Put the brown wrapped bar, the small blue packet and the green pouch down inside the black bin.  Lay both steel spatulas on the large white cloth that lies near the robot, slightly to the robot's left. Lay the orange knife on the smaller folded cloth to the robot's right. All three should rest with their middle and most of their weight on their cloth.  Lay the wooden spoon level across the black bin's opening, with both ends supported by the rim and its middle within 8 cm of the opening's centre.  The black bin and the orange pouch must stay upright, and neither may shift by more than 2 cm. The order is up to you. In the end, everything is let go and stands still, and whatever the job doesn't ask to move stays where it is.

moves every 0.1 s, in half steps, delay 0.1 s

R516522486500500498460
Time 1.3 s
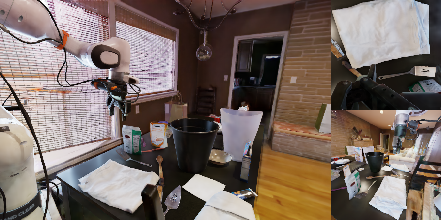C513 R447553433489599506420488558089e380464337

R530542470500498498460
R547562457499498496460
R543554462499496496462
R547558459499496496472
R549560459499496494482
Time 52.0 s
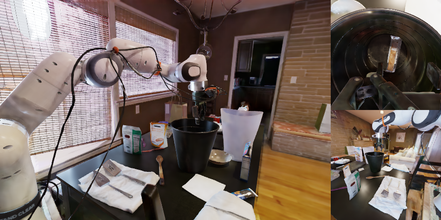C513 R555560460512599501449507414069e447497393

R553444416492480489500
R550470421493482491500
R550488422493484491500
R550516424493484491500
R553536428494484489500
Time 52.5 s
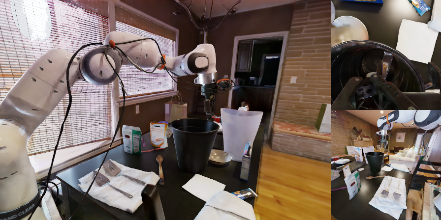C513 R563554448515599501458507409069e448495388

R553554432494484487500
R548570437494484487500
R540578442494484487500
R535584447494484487500
R527566458496486488500
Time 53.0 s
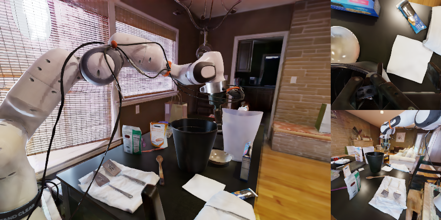C513 R572566436520598500468507405069e451495384

R523568463496486488500
R523572464496484488500
R525580464496484486500
R522570469496486488500
R520574471496486488500
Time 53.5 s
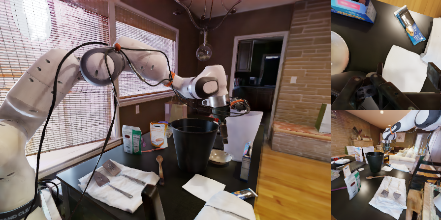C513 R577580430524597501476506403069e452496383

R521576473496484488500
R522584473496484488500
R517570477497486490500
R517572479497486490500
R519574479496484488500
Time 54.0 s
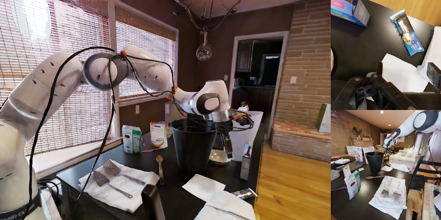C513 R580592425526596500482505402069e455499382

R521582479496482488500
R518570483499486490500
R518574481499486490500
R520576481498484488500
R520580481498484488500
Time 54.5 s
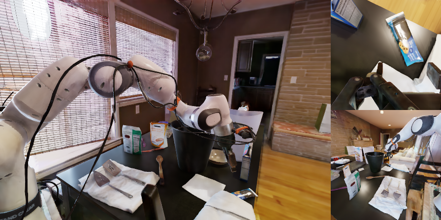C513 R583606420530595500490503401069e459504381

R516570486499486490500
R514564488499486490500e525530474
R515554492499486490500e524528472
R516544496501488492500
R514536498503492492500
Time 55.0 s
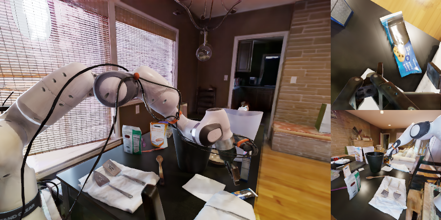C513 R585620416533594499497500400069e463510380

R514528502503492492500
R513522506503492492500
R513520508503492492500
R513518508503492494500
R513518506503494494500e515518476
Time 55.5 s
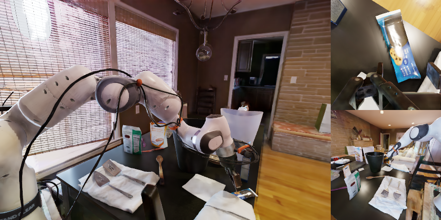C513 R586626414534594500500500400069e465514378

R513516506501494494500e515518474
R513512506503494494500
R511506509505498493500
R510502513505500493500
R508498515505500493500
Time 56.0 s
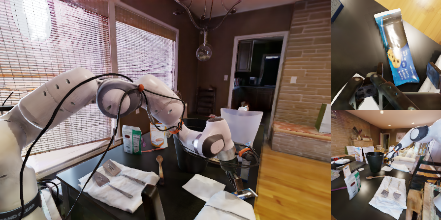C513 R587628412534594500503498400069e466516376

R506498515505500493500
R506498515505500493500
R504500512503502495500
R501502506
R500500502
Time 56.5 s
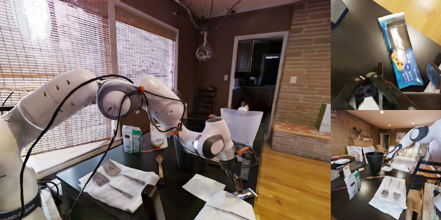C513 R588628414537593501503500400069e467516375

hold
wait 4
R502504498500494500500
R503510495500490500500
R505512495500490500500
R507516495500486500500
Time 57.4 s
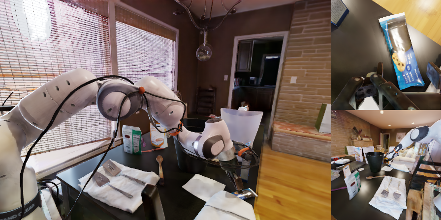C513 R588628414537593502503500400069e467517374

R510518497500484500500
R510518499500484500500e514522472
R512518500500486500500e514526472
R514520500500488500500
R514518498500492500500
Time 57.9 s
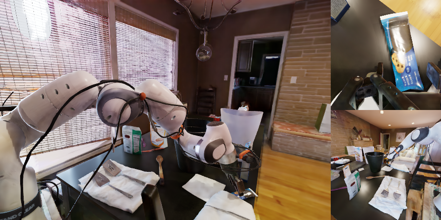C513 R589631414537593505510501401069e469519371

R512520500498494500500
R510520503498494500500
R511518505e511530488
R511520505e510532486
R510522501
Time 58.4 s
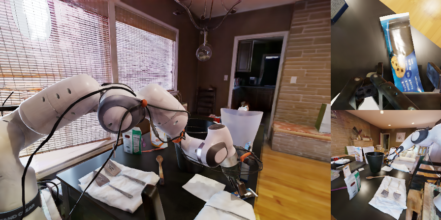C513 R591634414538592506513501401069e470523369

R509522495
R510522497
R508522499
R506520499
R504522499
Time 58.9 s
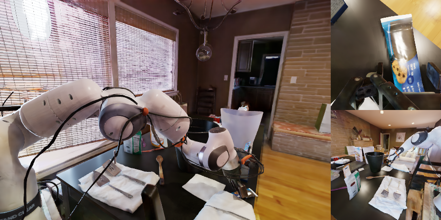C513 R592636414538592507513502401069e471526368

R504524497e507530495
R504522497e507528493
R502522498
R503524494
R501524494497502505500
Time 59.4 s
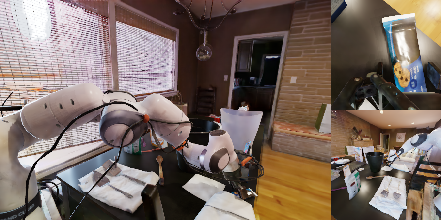C513 R593639415539592507514502401070e472530367

R497530494497502505500
R495536495497502505500
R493538495497502506500
R493538495497502506500
R500500500500500500500
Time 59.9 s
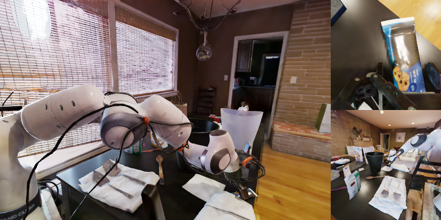C513 R594639415539592507513502401070e472531367

R500500500
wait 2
R500498498
R498494498
R498494498500500500460
R498494498500500500460
R498496498498500500460
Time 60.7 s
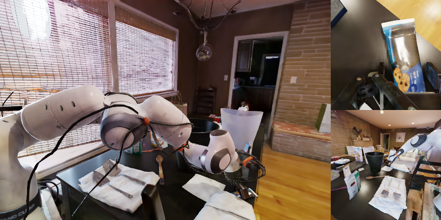C513 R595638415540591507513502401061e472531366

R496500499498500502460
R492502499498500502460
R492502499498500502460
R492502499498500502460
R492502499498500502460
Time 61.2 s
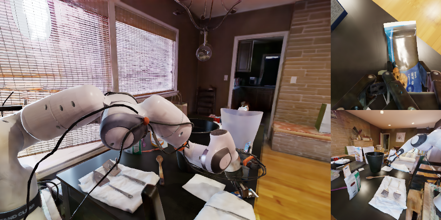C513 R595638415540591507513502401043e472531366

R492502499
R492502499
R492502499
R492502499
R494502499
R494502499
R495502497
R497502496
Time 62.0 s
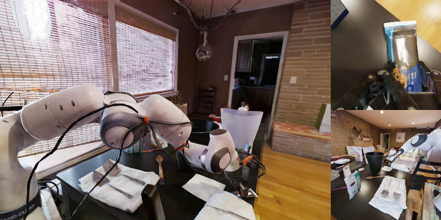C513 R595638415540591507514502401043e472530366

R497502496
R499502496
R499502496
R499502496
R501502496
R501502496
R501502496
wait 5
R496456501
R492410503
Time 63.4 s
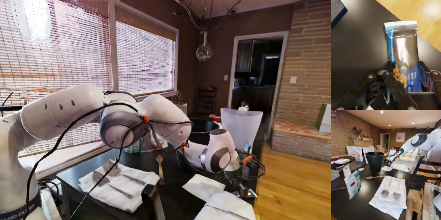C513 R594638415539592507513501401043e472529366

R479368511503502504490
R468334520505504505490
R468364520505502503490
R453366527505502505490
R444372530507504507490
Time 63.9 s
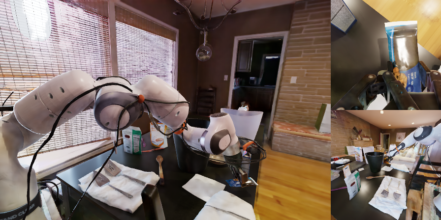C513 R592619415537593504511501401043e468516366

R434362535507504509490
R432346538507506509490
R429336540507506507490
R429334540507506507490
R427338544507506507490
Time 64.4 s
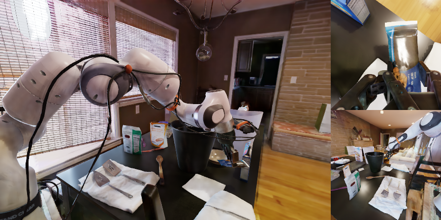C513 R581597420531595504505503400043e460500365

R428344546507506507490
R429350554507506507490
R430354560507504505490
R429360570507504505490
R428364579507506505490
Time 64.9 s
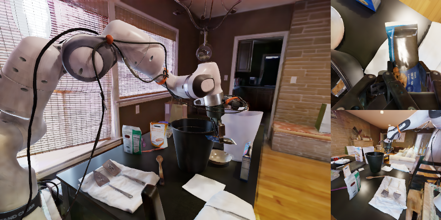C513 R565569429523597504499504400043e449485366

R428372591507506505490
R429376601507506505490
R439398603507506505490
R451418602509506505490
R470440587508504503490
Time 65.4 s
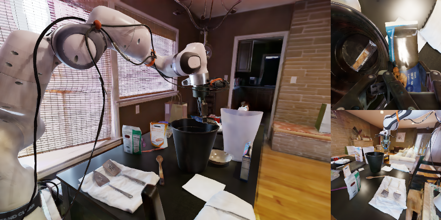C513 R550553441517598502494503400043e442480370

R481466583508504503490
R487484583511504505490
R494510588511506507490
R499534593511506507490
R506542590511506507490
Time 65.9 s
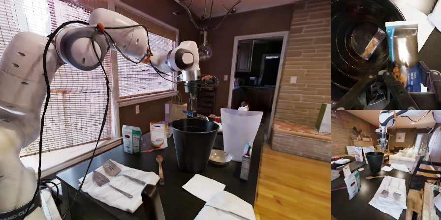C513 R540553454512599501488503401042e442482375

R515554583511504505490
R524560573509504505490
R532564568508504503490
R536542558508504499490
R540546555508504497490
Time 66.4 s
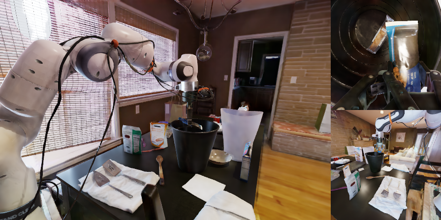C513 R537566462505600501484502401042e447488379

R542550555509504495490
R544562559509504495490
R544546555509502495490
R546554554509500493490
R548558554509500493490
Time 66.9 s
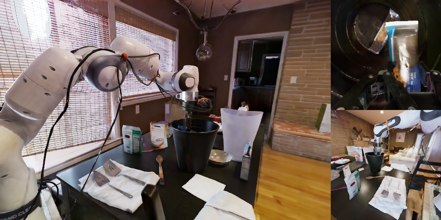C513 R537580467500600501481501402042e452495383

R548570554511502492490
R547552550511502490490
R546558544511500490490
R546562540511500488490
R544572538509500489490
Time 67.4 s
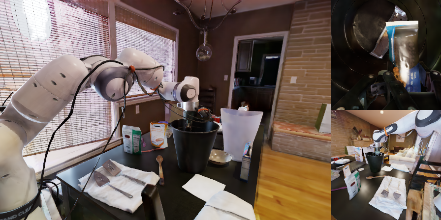C513 R537593470499600501479500402042e455502386

R543554536509500489490
R539560535509498489490
R541564535511498488490
R541568533511498488490
R539558531511498488490
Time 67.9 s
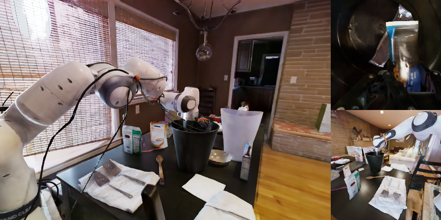C513 R538607470498600501479500402042e458508388

R537552531509498489490
R537542531509498489490
R537534531509498489490
R537528531509498489490
R537524531509498489490
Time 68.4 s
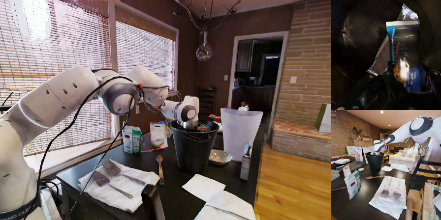C513 R538618470498600501479500402042e460513389

R537520531509498489490
R537516531509498489490
R536516529509498489490
R536516529509498489490
R536518527509498489490
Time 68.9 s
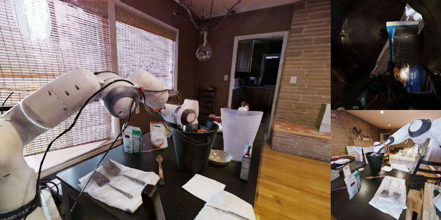C513 R538622471499600501479500402042e460515390

R536512527509498489490
R536506527509498491490
R536500527511498490490
R538498527511498490519
R538498527511498490519
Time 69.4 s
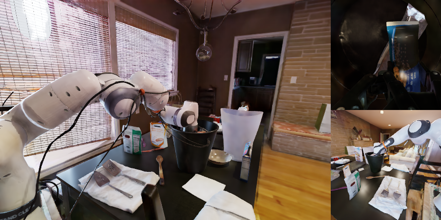C513 R538624471499600501479500402042e461516390

R536496527511498490519
R532498524509498491512
R523498517505498493500
R512498513
R503496508
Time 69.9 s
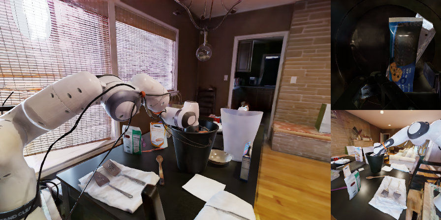C513 R543625474504600504480505402061e461518390

R499496504
R496496503
R496498499
R495500497
R497500496
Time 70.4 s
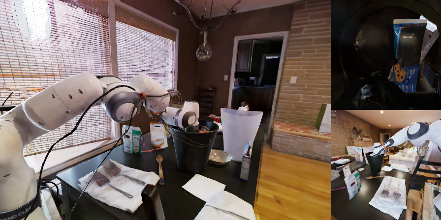C513 R543624474504600505480506402061e461518391

R497500496
R497500496
R497500496
R497500496
R497500496
R497500496
R497500496
R497500496
R497500496
R497500496
R497500496
R497498496
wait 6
R498448500
R498400498
R498356500
R496330499
R490326501
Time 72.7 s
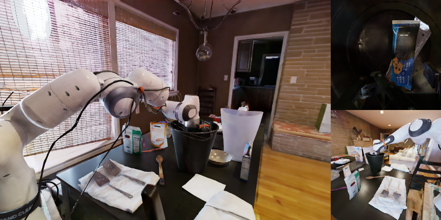C513 R544612474505600504481505402061e459513390

R482332504503502506500
R466344515503502506500
R453352525503504506500
R430366538503504506500
R411376546503506506500
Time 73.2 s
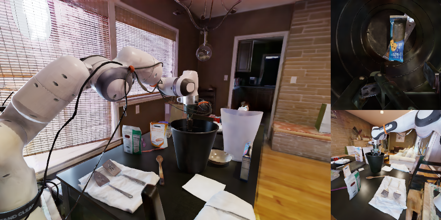C513 R538578475504600503481504402061e452500388

R406404551503508504500
R408428549503508504500
R409448543501510504500
R431468530501510504500
R431478530501510504500
